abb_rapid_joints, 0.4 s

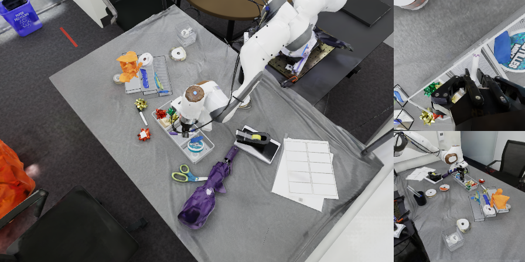R joints 17 68 -28 -64 23 132 34, 784 -28 27, 9 -14 -99, 68 73 -4, 25. Camera 1107 418 1129, -30 -33 -89, -74 67 0
MoveAbsJ [17.4,68.1,-28.0,-63.9,23.4,132.1,33.5], vmax, fine, tool0;
g_MoveTo 25.4;

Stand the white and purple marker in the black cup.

MoveAbsJ [16.1,70.1,-27.2,-61.1,23.9,132.6,33.5], vmax, fine, tool0;
g_MoveTo 24.8;
